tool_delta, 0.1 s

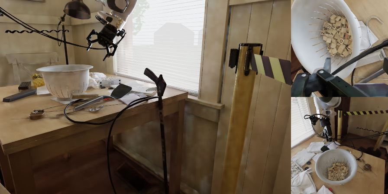R -250 75 1002, -56 83 -1, 83 56 4, 88. Camera 293, 0 28 96, 100 0 0

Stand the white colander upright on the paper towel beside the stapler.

R499498502500499501501
